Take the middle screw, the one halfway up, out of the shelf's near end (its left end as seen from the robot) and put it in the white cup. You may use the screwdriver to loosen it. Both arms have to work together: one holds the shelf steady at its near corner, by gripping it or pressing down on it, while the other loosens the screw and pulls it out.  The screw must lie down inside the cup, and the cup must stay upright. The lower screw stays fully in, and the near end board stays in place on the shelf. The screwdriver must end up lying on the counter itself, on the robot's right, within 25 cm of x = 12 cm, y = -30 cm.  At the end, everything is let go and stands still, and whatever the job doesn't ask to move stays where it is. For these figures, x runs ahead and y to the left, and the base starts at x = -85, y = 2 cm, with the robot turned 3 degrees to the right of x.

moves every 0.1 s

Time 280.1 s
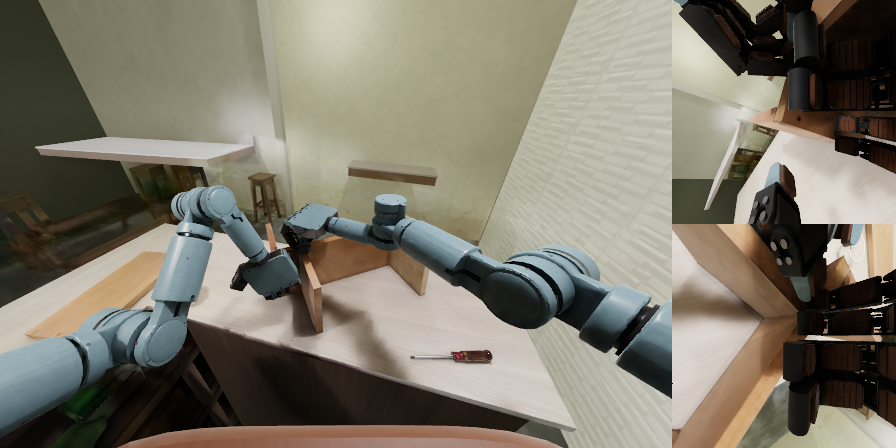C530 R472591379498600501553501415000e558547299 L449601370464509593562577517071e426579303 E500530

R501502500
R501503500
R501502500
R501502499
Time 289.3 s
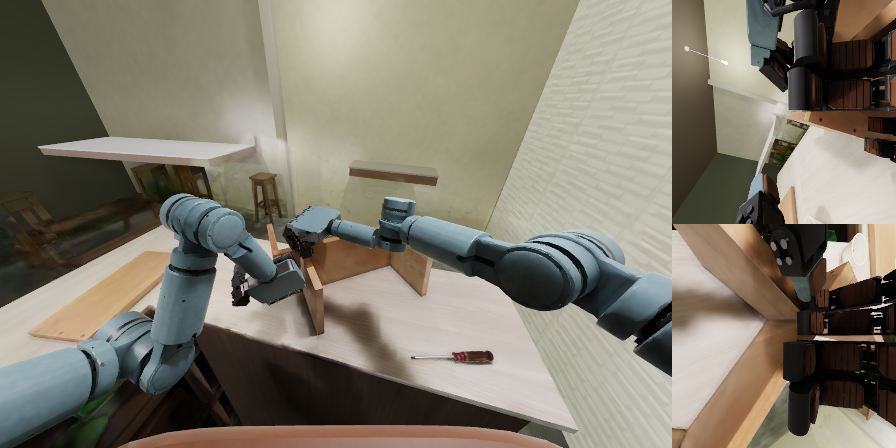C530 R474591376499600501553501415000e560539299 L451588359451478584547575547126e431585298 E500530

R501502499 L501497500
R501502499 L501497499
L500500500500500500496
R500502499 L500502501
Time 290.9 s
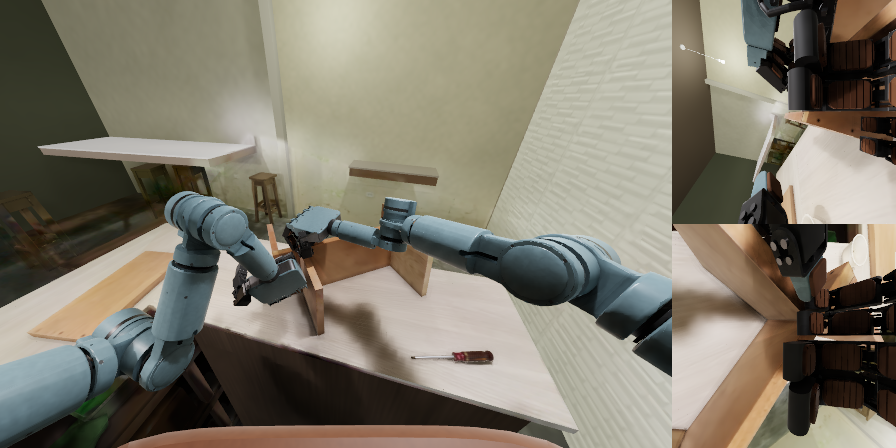C530 R474591376499600501553501415000e561539300 L452589359451479585547576546117e430584299 E500530

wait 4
L499499502
R500502499 L499498503
R500502499 L499499502
R501502500 L499499502500500500506
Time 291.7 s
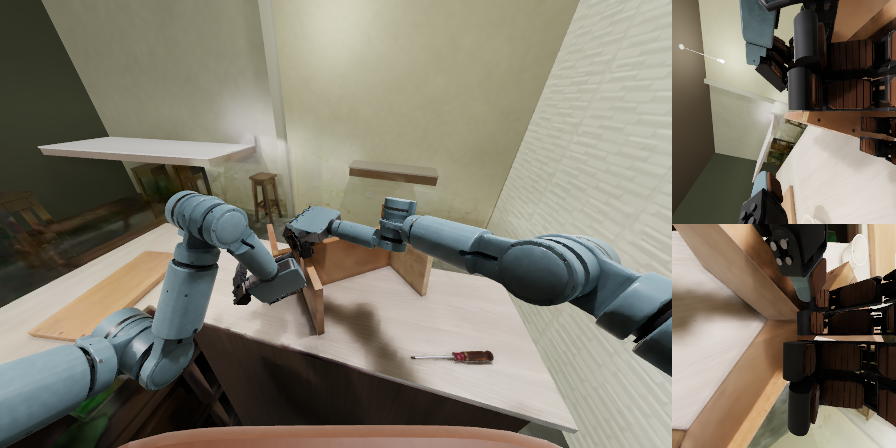C530 R474591376499600501553501415000e561539300 L451589360451480585547576545118e430584299 E500530

R501503500 L499498503501500501506
R500503499 L499498502
R500502499 L499499502
R501502499 L499499502
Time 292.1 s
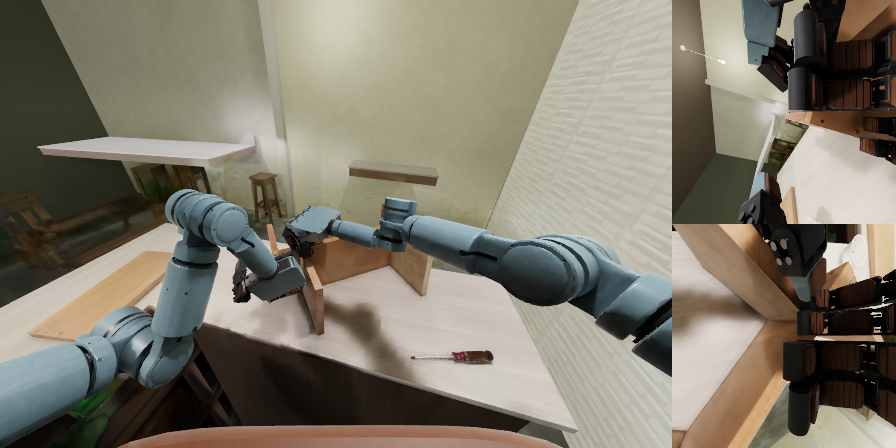C530 R474591376498600501553501415000e561539300 L451589361451479585547576546120e430583299 E500530

R501503499 L499499502
R500503500 L499499502
R500502500 L499499501
R501502499 L499500501
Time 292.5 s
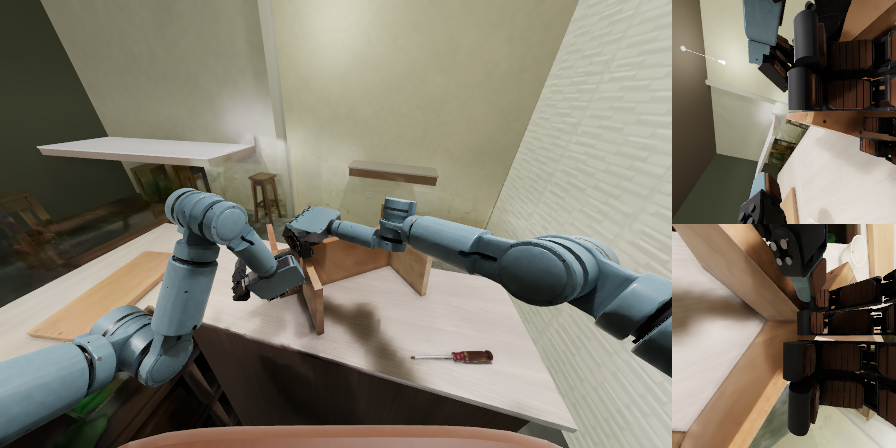C530 R474591376498600501554501416000e561539300 L451588362451479585546576546120e430583300 E500530

R501502499 L499501502
R500503499 L500502501
R500503499 L501502500
R501502500 L500502500
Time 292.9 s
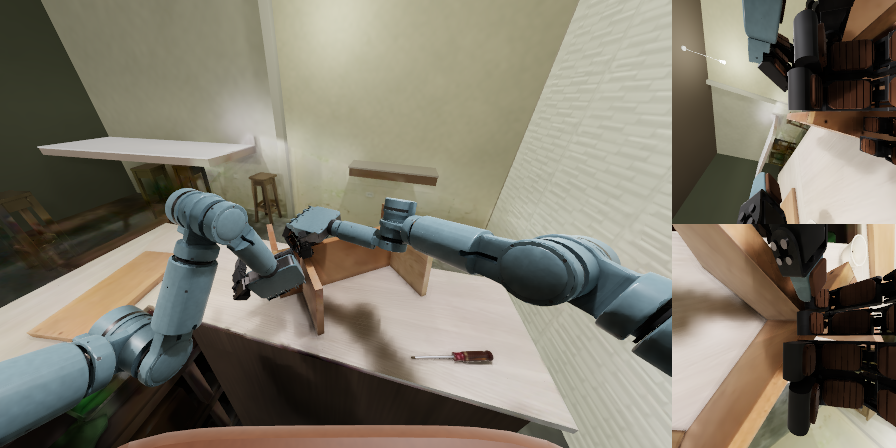C530 R474591376498600501553501415000e561539300 L451588362451478585546576546120e429583300 E500530

R501502500 L500502501499500499496
R500502499 L501502501
R500502499 L500503501
R501503500 L500502500499500500500
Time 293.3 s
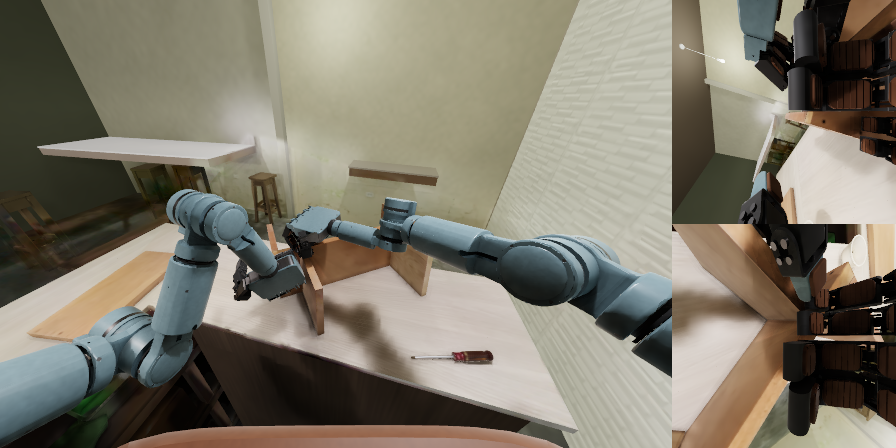C530 R474591376498600500553501415000e561539300 L451589363451480585547576545118e429583300 E500530

R501502499
R500502499
R500503500
R501502499
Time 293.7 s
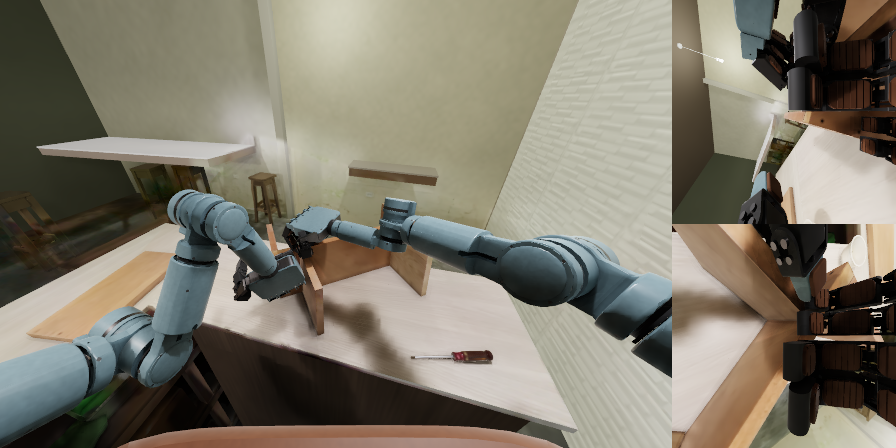C530 R474591376498600501554501416000e561539300 L450590363451480585547576545118e429583300 E500530

R501502499
R501502500
R500503499
R500503499
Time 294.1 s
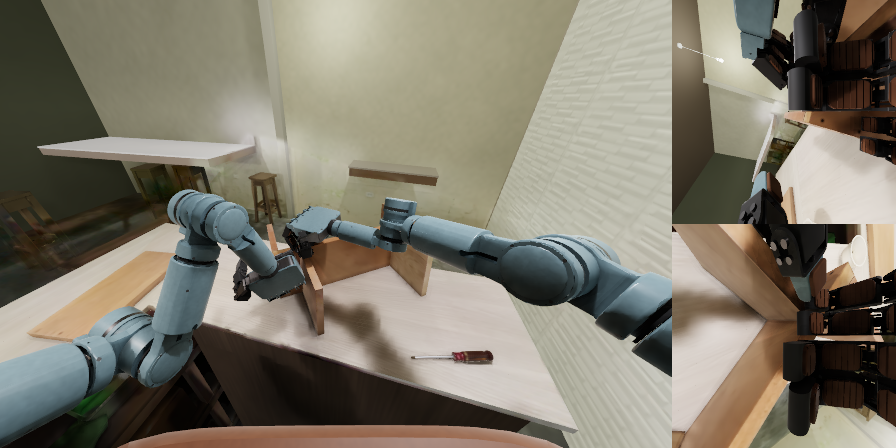C530 R474591376498600500553501415000e561539300 L451590363451480585547576545118e429583300 E500530

R501502500
R501502500 L499498500501500500508
R501502499 L499495500502501501508
R501502499 L499494501503501501509
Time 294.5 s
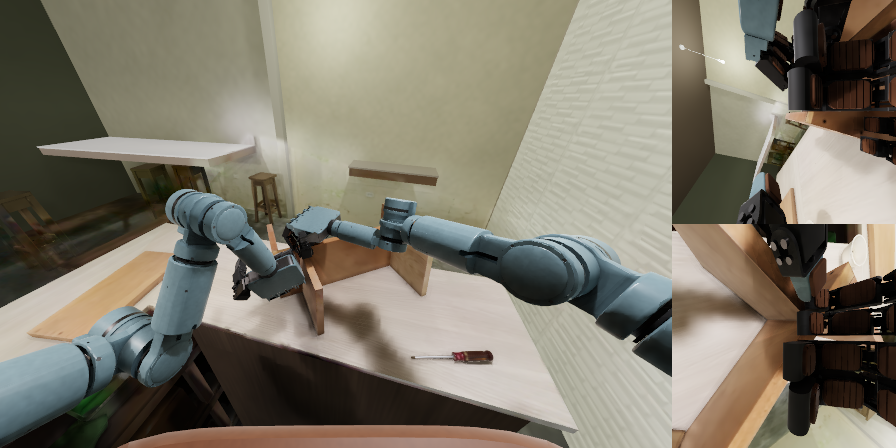C530 R474591376498600501554501416000e561539300 L450589363451479585547575546122e429583300 E500530

R500503500 L499494501503500501508
R500503500 L498494500503500501510
R501502499 L498494500503500501507
R501502499 L499497500
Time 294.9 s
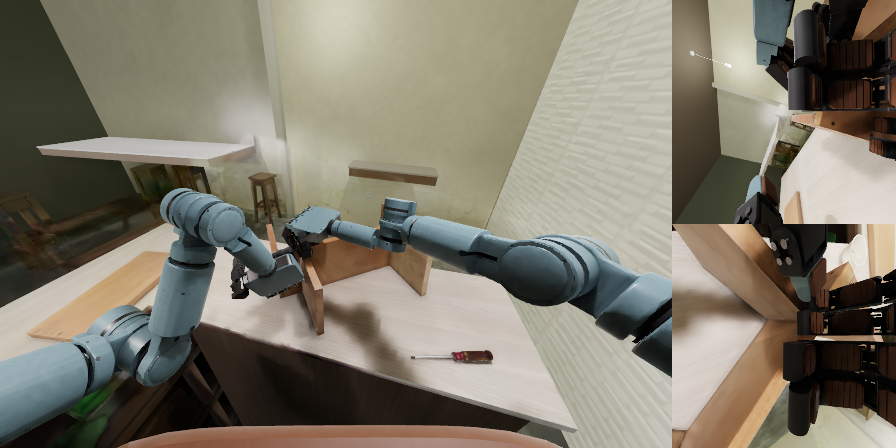C530 R474591376498600501554502416000e561539300 L450586363452475584546574549132e429583300 E500530

R501502500 L500499501
R500503500 L500501501499500500496
R500503499 L500502501
R501502499 L500503501
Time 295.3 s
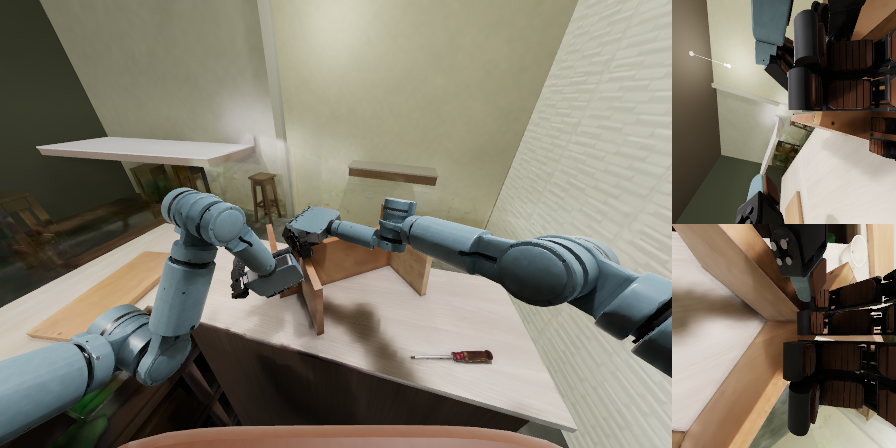C530 R474591376498600501554501416000e561539300 L450586363452475584546575548130e429583300 E500530

R501502500 L500503500499501500500
R501502500 L500502500
R501502499 L500502501
R501503499
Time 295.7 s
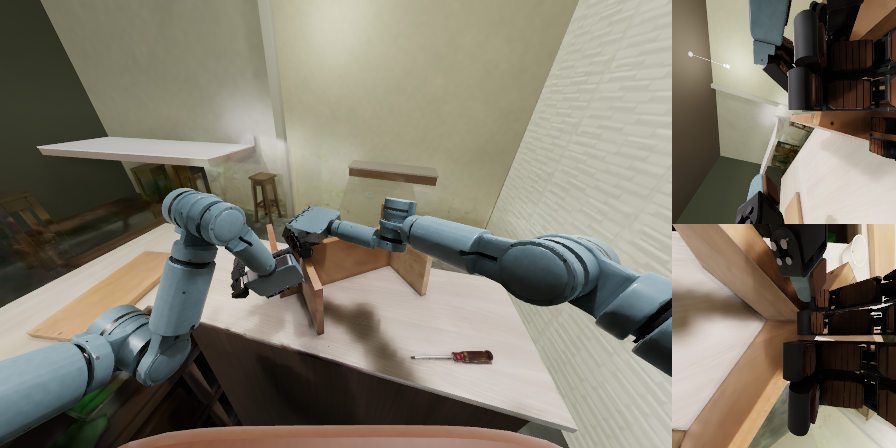C530 R474591376498600501554501416000e561539300 L450587363453475585546575548130e428583300 E500530

R500502499 L500502500499500499495
R500502499 L500502501499500499495
R501503500 L500502501
R501502500 L500503501
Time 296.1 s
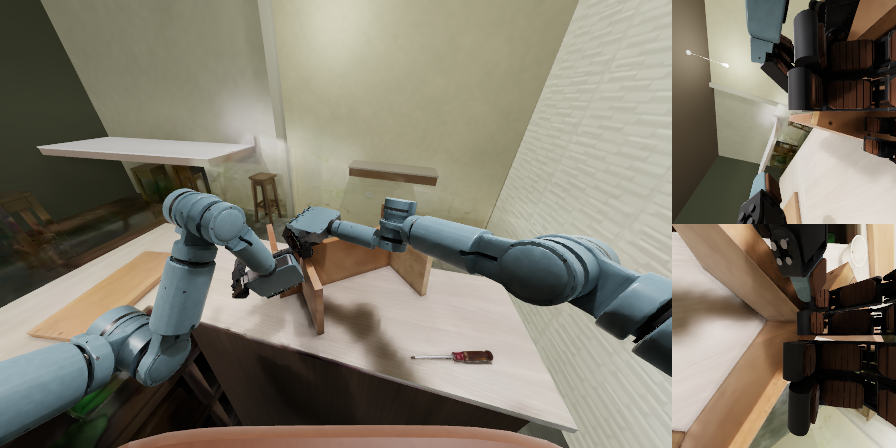C530 R474591376498600500554501416000e561539300 L450588364453476585547575547122e428583300 E500530

R500502499 L500503501499500500500
R500502499 L500502500
R501503500 L500501500499500500500
R501503500
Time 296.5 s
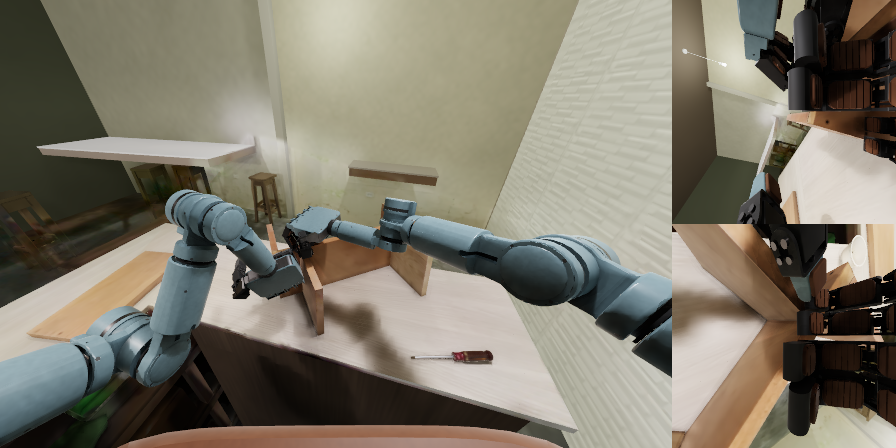C530 R474591376498600500553501416000e561539300 L450589364453478585547576546122e428584300 E500530

R501502499
R501502499
R500502500
R500502500
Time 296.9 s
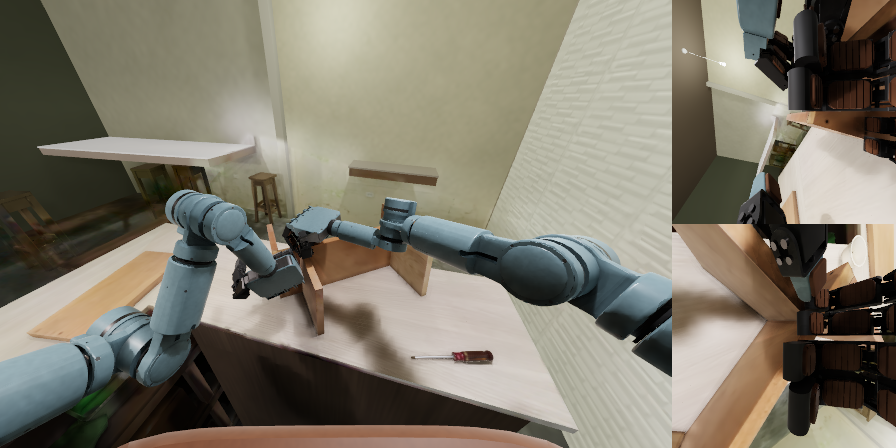C530 R474591376498600500553501416000e561539300 L450589364453478585547576546122e428584300 E500530

R501503500
R501502499
R501502499
R500503500
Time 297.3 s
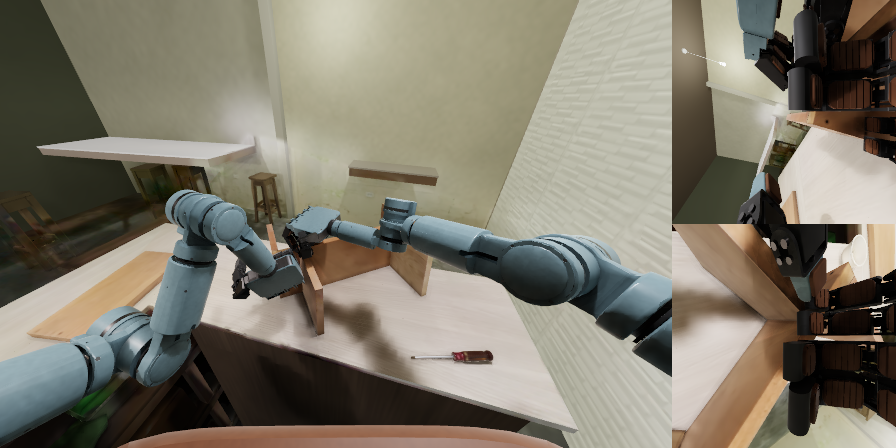C530 R474591376498600500553501416000e561539300 L450589364453478585547576546122e428584300 E500530

R500503499
R501502499
R501502500
R501502500
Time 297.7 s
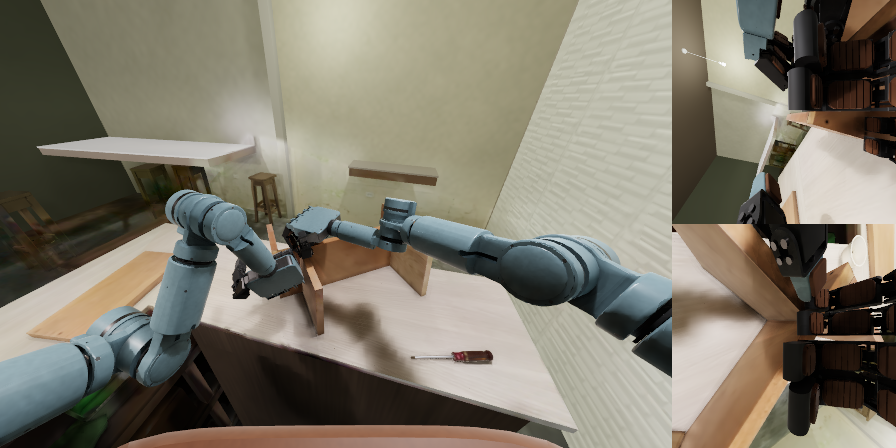C530 R474591376498600500554501416000e561539300 L450589364453478585547576546122e428584300 E500530

R501502499
R500503499
R500502499
R501502500
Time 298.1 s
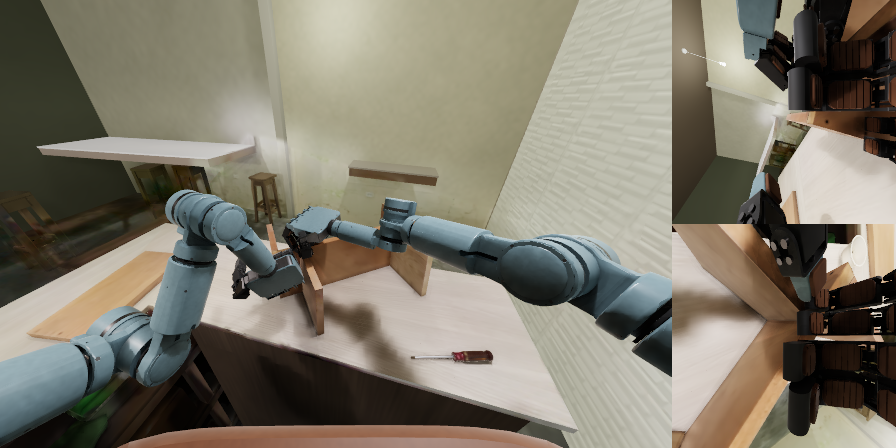C530 R474591376498600500553501416000e561539300 L450589364453478585547576546122e428584300 E500530

R501503500
R500502499 L501501501
R501502500 L501502501500501500500
R501503500 L500502500
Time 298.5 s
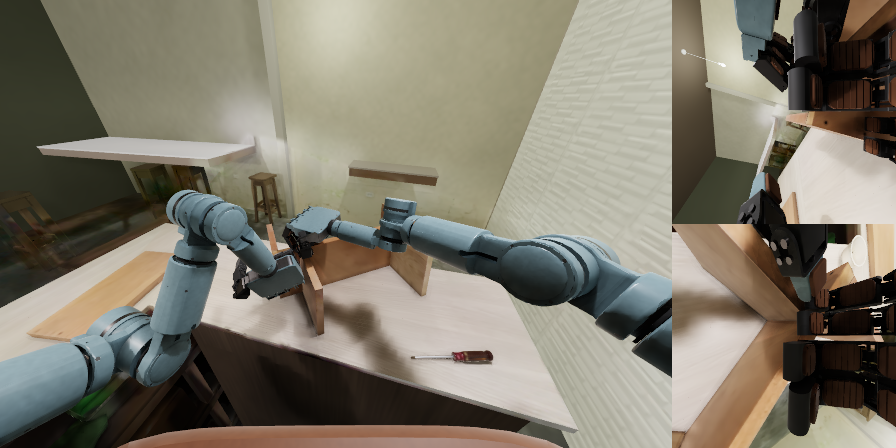C530 R474591376498600500554501416000e561539300 L450589364453478586547576545122e428584300 E500530

R501502499 L500503500500501500500
R500502499 L500503501
R500502500
R501502500
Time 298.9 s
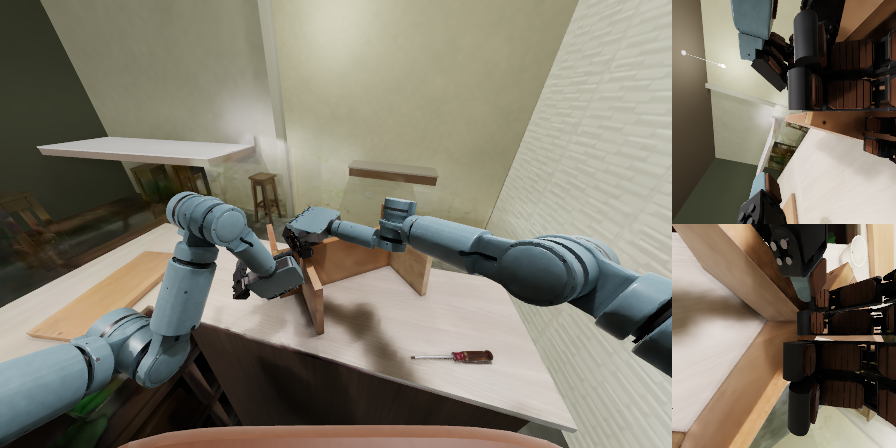C530 R474591376498600500554501416000e561539300 L450590364454478586547576545122e428584300 E500530

R501503499 L499500501
R501502500 L499500502
R501502500 L499500502
R501503499 L499500502
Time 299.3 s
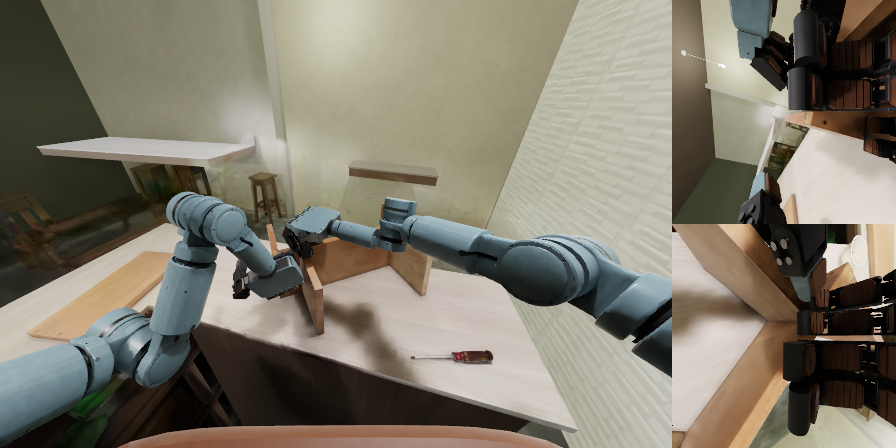C530 R474591376498600500554501416000e561539300 L450590365454478586547576545122e428584300 E500530

R500503499 L499500502
R500502499
R501502499
R501502500
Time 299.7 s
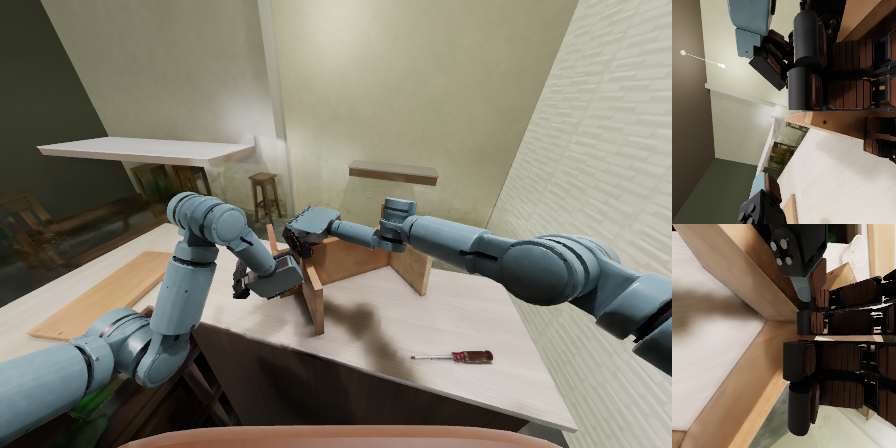C530 R474591376498600501554501416000e561539300 L450590365454478586547576545122e428584300 E500530

R500502500
R500503499
R501503499
R501502500
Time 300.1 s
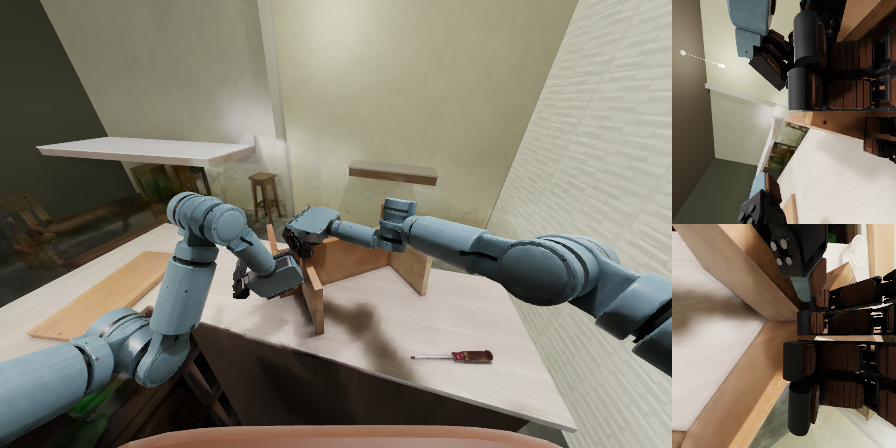C530 R474591376498600500554501416000e561539300 L450590365454478586547576545122e428584300 E500530

R501502500
R501502499
R501502500
R500503500
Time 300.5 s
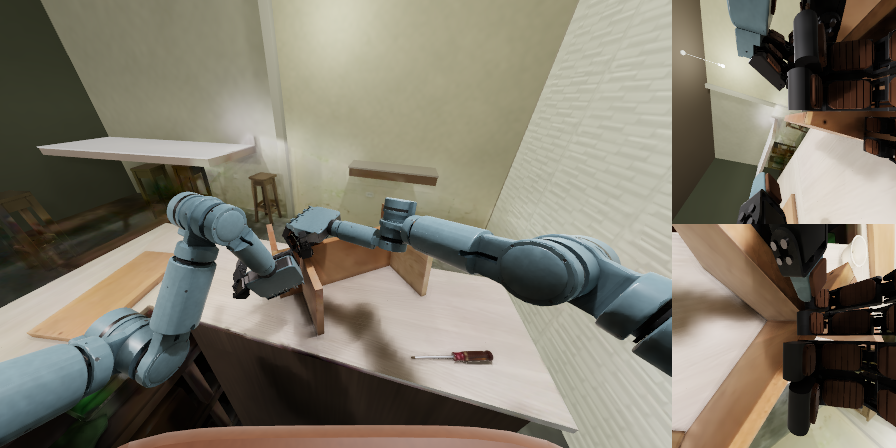C530 R474591376498600500554501416000e561539300 L450590365454478586547576545122e428584300 E500530

R500503499
R501502499
R501502500
R500503499
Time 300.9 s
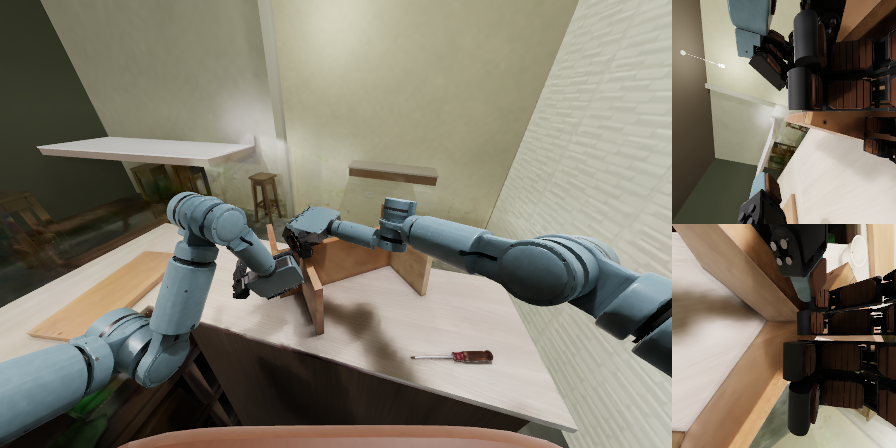C530 R474591376498600500554501416000e561539300 L450590365454478586547576545122e428584300 E500530

R501502499
R501502500
R500503500
R500502499
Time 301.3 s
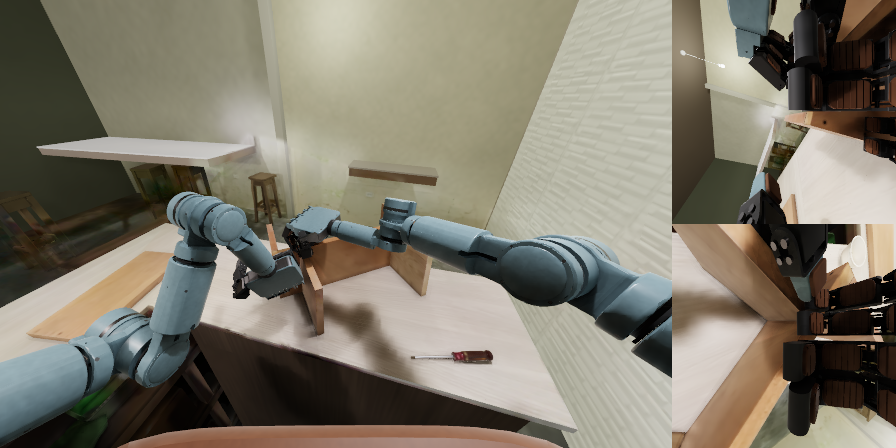C530 R474591376498600500554501416000e561539300 L450590365454478586547576545122e428584300 E500530

R501502499
R501503500
R501502500
R501502499
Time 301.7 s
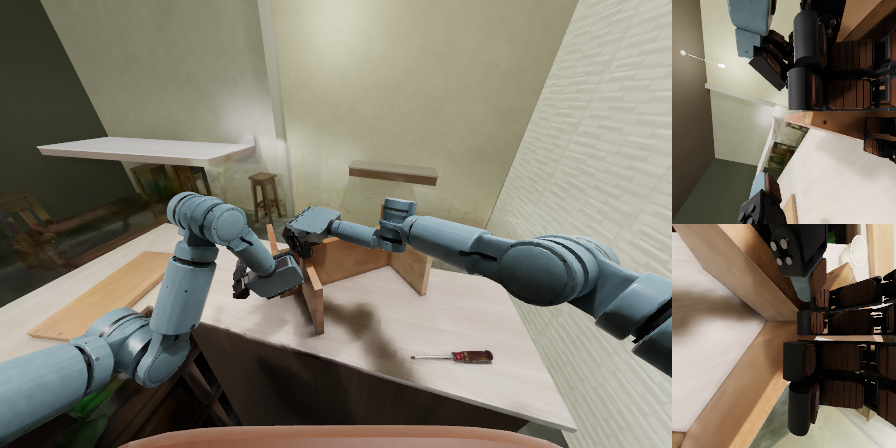C530 R474591376498600500554501416000e561539300 L450590365454478586547576545122e428584300 E500530

R501502499
R500502499
R500503500
R501503500
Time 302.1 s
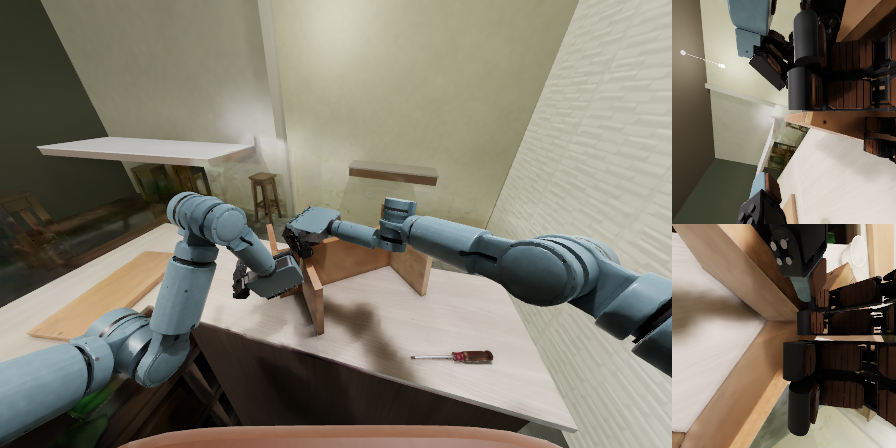C530 R474591376498600500553501416000e561539300 L450590365454478586547576545122e428584300 E500530

R501502499
R501502499
R500502500
R500502500
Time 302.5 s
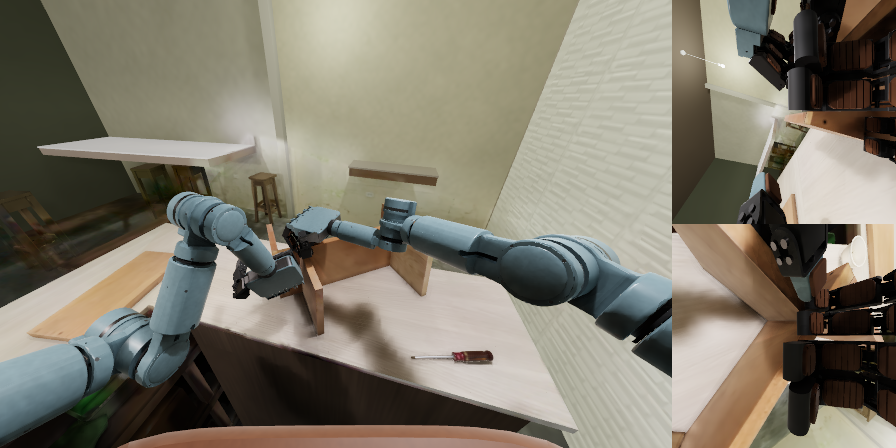C530 R474591376498600500554501416000e561539300 L450590365454478586547576545122e428584300 E500530

R501503499
R501503499
R501502500
R501502500
